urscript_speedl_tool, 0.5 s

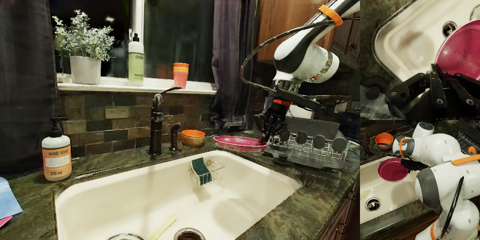R 322 178 614, -24 96 -10, -97 -24 1, 3. Camera 295, 1 19 98, 100 -7 0

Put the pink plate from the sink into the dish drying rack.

speedl(in_tool([-0.057, -0.131, -0.187, -0.04, -0.06, 0.63]), a=5)
rq_move(255)
